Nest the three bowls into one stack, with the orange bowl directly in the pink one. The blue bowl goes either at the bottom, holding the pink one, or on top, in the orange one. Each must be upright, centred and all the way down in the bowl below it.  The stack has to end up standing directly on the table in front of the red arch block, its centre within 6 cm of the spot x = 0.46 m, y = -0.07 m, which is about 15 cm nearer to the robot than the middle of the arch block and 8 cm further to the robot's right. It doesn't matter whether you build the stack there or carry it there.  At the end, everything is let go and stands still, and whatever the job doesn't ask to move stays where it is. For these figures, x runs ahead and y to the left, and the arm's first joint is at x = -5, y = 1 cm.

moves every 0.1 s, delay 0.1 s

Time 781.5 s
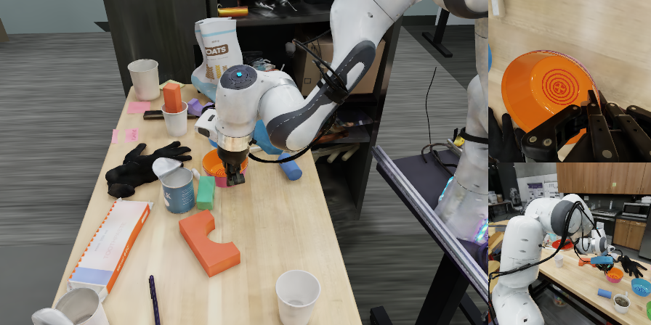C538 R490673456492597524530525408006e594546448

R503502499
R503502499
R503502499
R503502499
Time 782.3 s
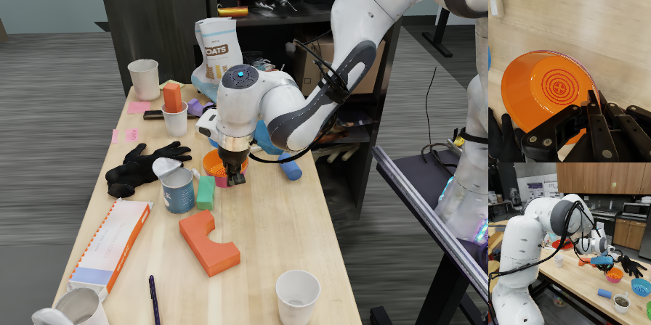C538 R490672455492597523529524407006e596545448

R512436486500503498494
R520436473501506498494
R526452461501508498494
R530469456501510499494
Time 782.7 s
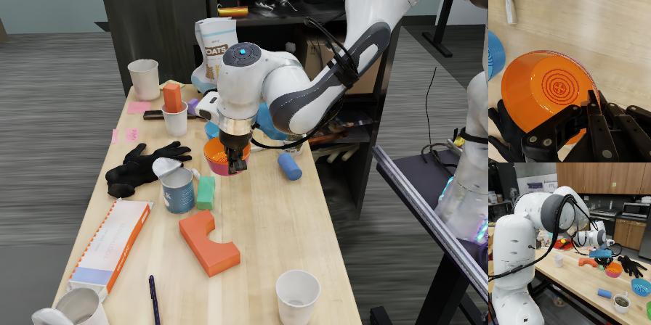C538 R492659452492597523527524407006e602542446

R531483457500510499494
R532489460500511499494
R531490462500511498494
R530488464501511499494
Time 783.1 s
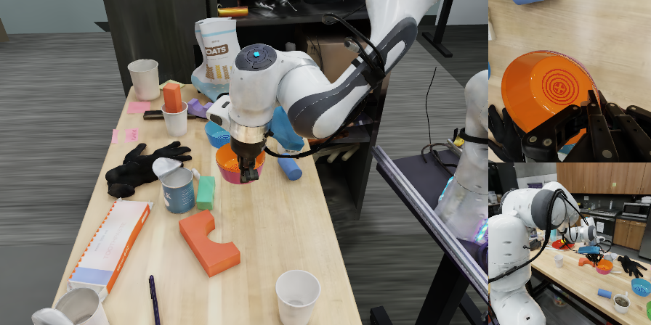C538 R501657437495597523518523404006e608539443

R527493466501511499494
R524497471501510499494
R520500476501508499494
R516501482501507499494
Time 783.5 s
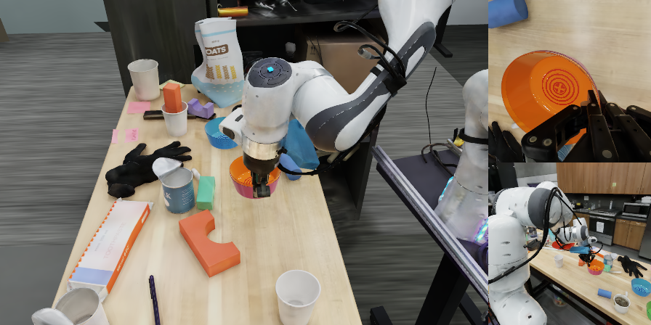C538 R508659427497597523510523403006e610538441

R511497488501505499494
R506498493501504500494
R502499497
R500500498
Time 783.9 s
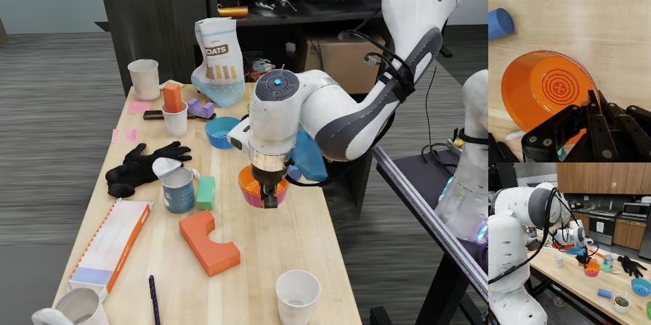C538 R511662424499597524506524403006e611538440

R497501498
R495502497
R494503497
R493504497
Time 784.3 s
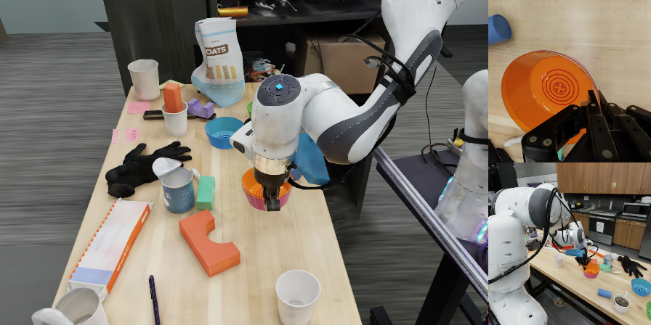C538 R512664424500597523506523403006e610538440

R492501497
R492498498
R491495499
R491493499
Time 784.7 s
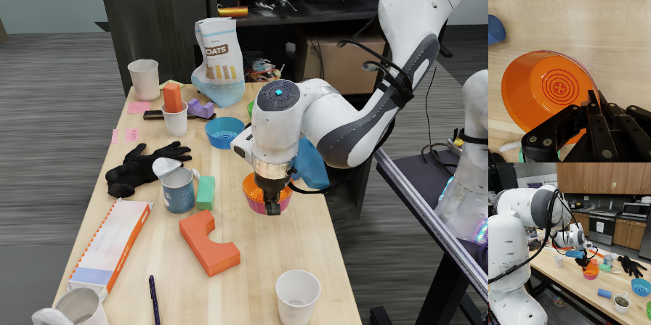C538 R513666423500597523505523403006e609539440

R491492499
R491492499
R492493499
R493494499
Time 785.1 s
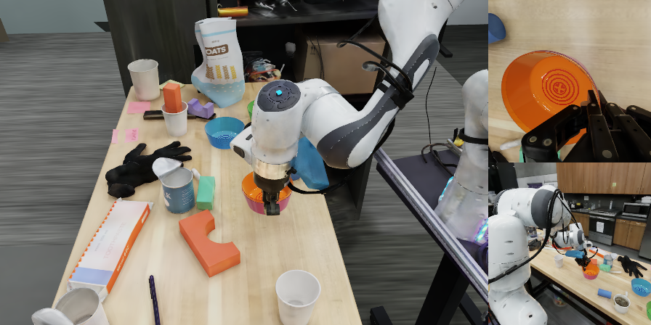C538 R512665423499597523505523403006e609539440

R496496500
R499498500
hold
R502501501
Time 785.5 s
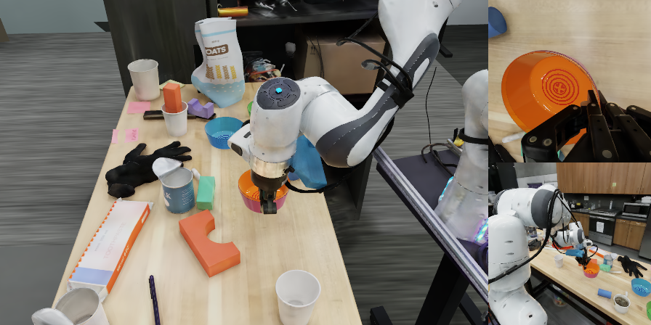C538 R510664423497597524505524403006e609539440

R502501501
R502501502
hold
hold
hold
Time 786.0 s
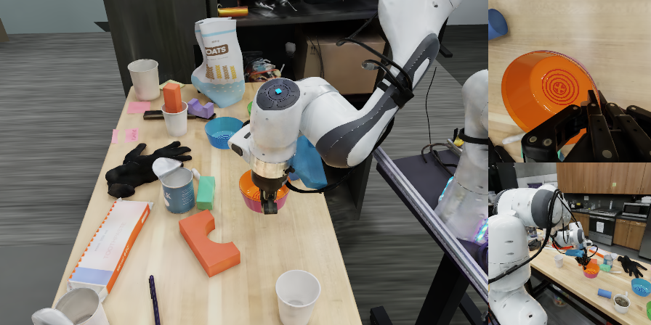C538 R511664423498597524505524403006e609539440

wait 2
R498509500
R497518500
R496524499
R495527498
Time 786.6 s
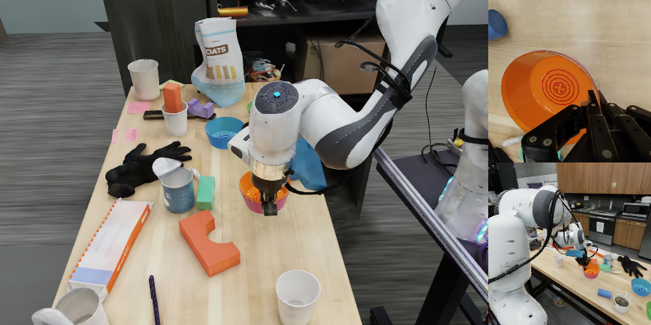C538 R511667424500597525505525403006e607540440

R493521497
R493514497
R493507498
R494503499
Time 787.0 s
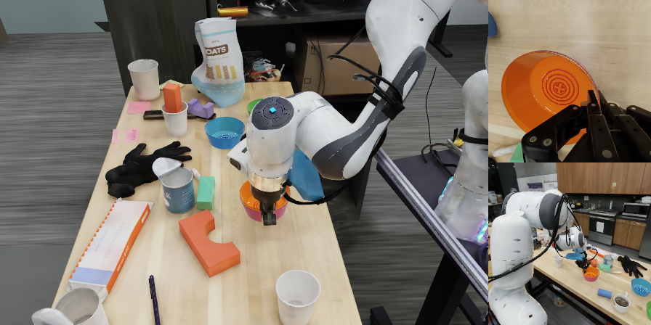C538 R511672423501597526505526403006e603541440

R495502499498500502531
R495502499498500502531
R497502500498500502529
R498502501499500501519
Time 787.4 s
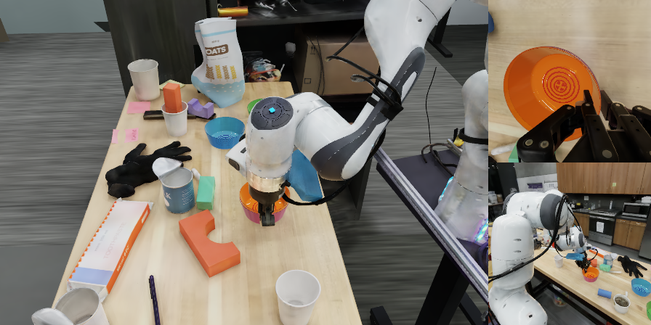C538 R510672423500597525505525403022e603542440

R501502501499500500509
R502502500
R503502500
R503501499
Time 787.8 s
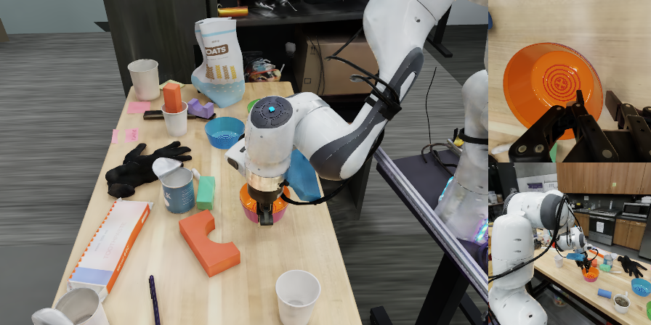C538 R509673423499597524505524403036e603542440

R503501500
R502500500
hold
hold
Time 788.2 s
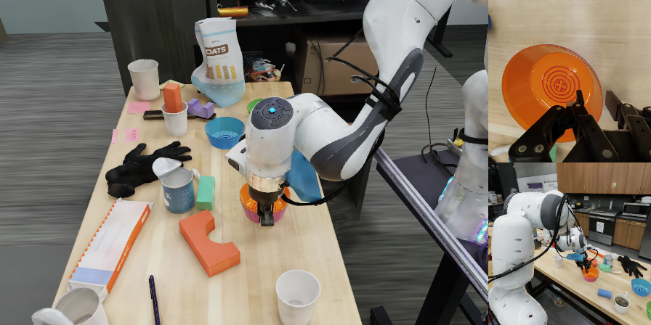C538 R509673423499597524505524403036e603541440

R501487498
R501475496
R501454495
R502437494
R499439508
R496449521501501499500
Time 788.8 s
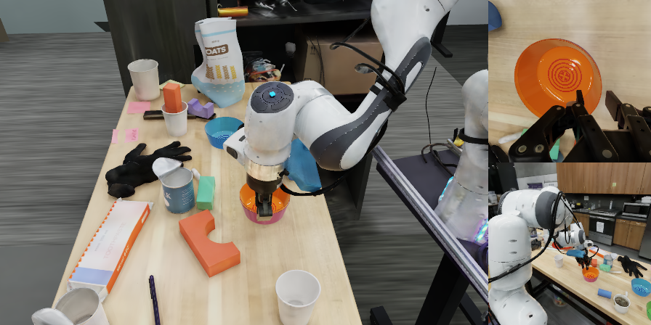C538 R508664423498597523505523403036e607540440

R495465529
R493481539501502497500
R491491543501502496500
R489496544500502496500
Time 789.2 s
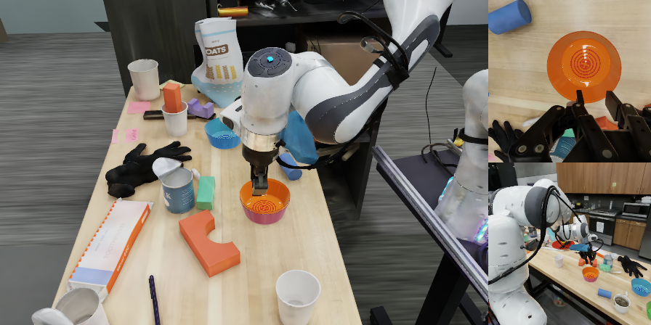C538 R505653433496597524503524403036e612537442

R487497544500502497500
R485498543500502497500
R483499541500502497500
R481500541499502497500
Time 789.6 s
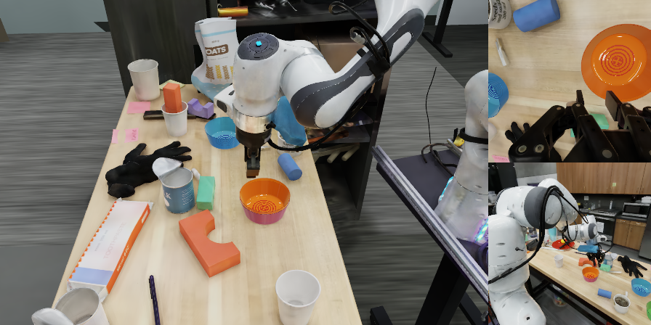C538 R502652447498597525501525403036e611538444

R480500541
R479500541
R479501542499501498500
R479501542
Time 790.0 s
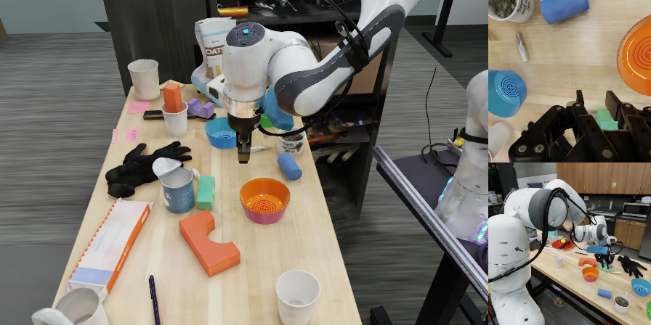C538 R497652461499597525500525403036e607539447

R479501541499502498500
R478501541
R477501541
R477501541499502499500
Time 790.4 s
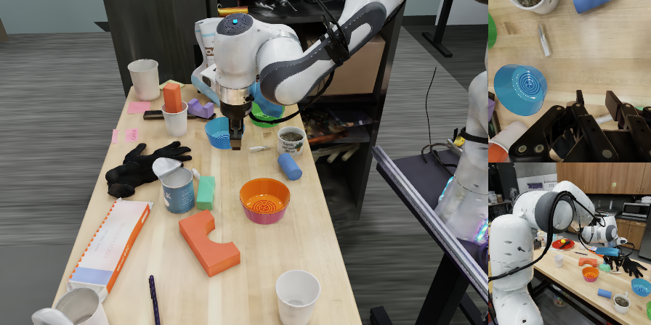C538 R493652473499597525499525403036e603541450

R478504540
R480506536
R481507530
R483507524
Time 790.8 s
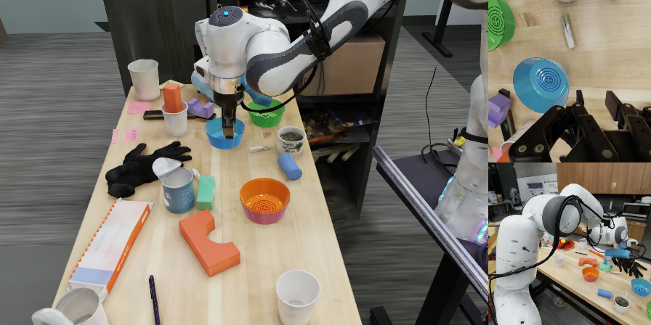C538 R488653487500597525497525403036e599544453

R485506517
R487507512499501499504
R489508508
R490509506
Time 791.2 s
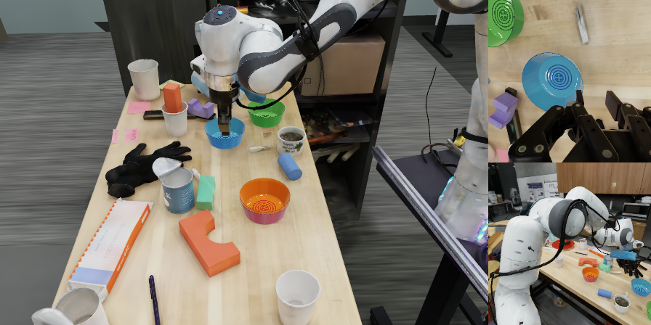C538 R486655492500597525497525403040e595546455

R491509506
R491509506
R491509506
R492509506
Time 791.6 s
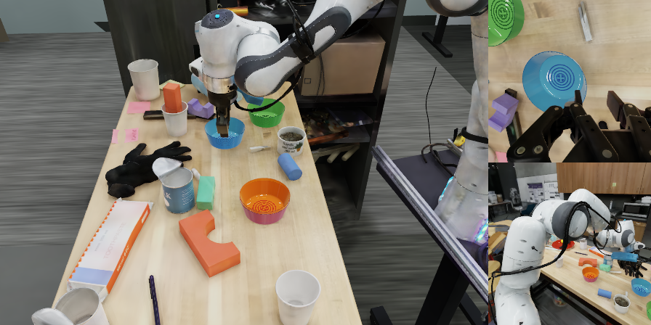C538 R485657493501597525496525403040e593548455

R492507504
R493504503
R493502501
R494501500
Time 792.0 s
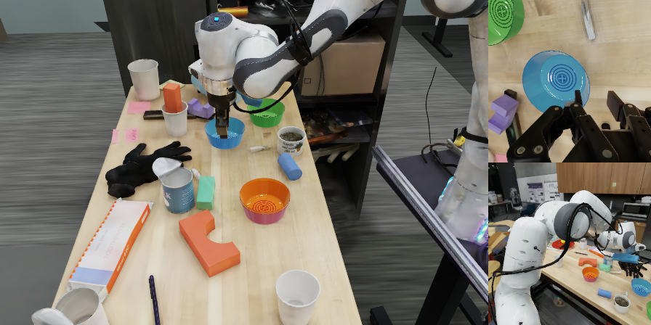C538 R485659494501597525496525403040e592548456

R494501500
R494501500
R495501500
R497501500
hold
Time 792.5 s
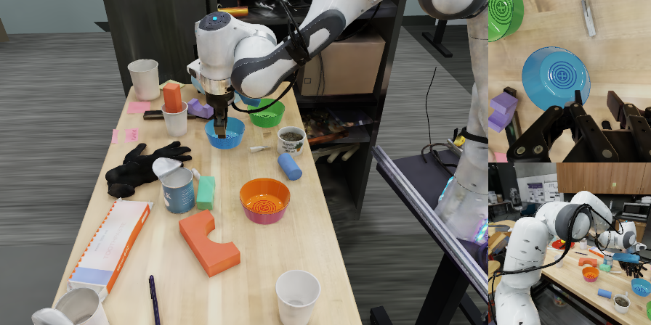C538 R483659495500597525496525403040e592549456

hold
hold
R502499499
R502499499
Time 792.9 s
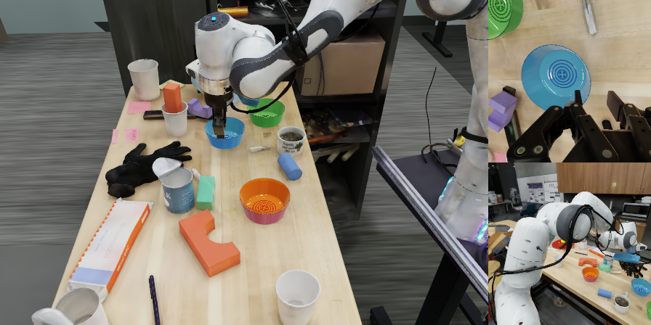C538 R483659495500597524496524403040e591550456

R502499499
R502499499
R502499499
R502499499
R502499499
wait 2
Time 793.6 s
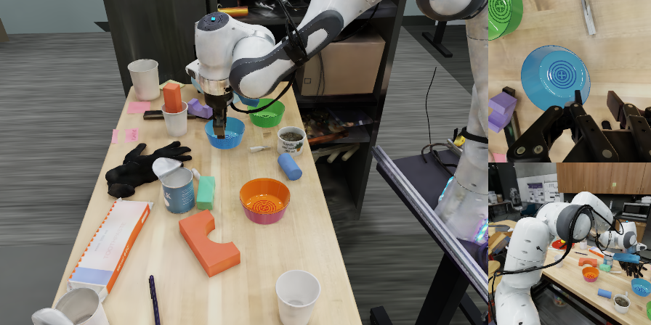C538 R483659495501597524497524403040e591550457

hold
R501507502
R501514504
R500522506
R500529508
R498531508
R496529508
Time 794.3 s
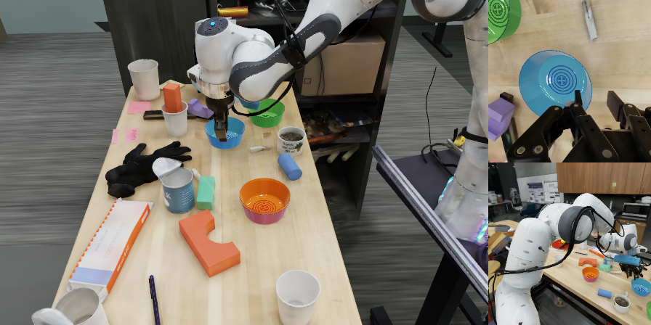C538 R484664496503597524496524403040e589551457

R495522506
R495514505
R495508504501499503500
R495505503501499503500
